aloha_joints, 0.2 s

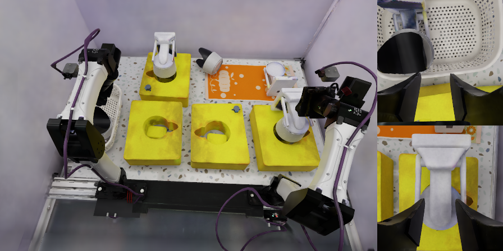R joints -25 60 68 -51 -22 -19, 271 -373 250, 76 4 -65, 6 -100 0, 46. L joints -1 93 95 -86 -41 -85, 302 387 219, 8 66 -75, 100 -7 4, 43. Camera -165 18 893, 47 3 -88, 4 -100 -1
[-0.013, 1.628, 1.654, -1.492, -0.723, -1.487, 0.50, -0.442, 1.056, 1.191, -0.897, -0.379, -0.336, 0.54]

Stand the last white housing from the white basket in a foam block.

[-0.011, 1.649, 1.662, -1.536, -0.762, -1.472, 0.49, -0.442, 1.056, 1.191, -0.897, -0.379, -0.336, 0.52]
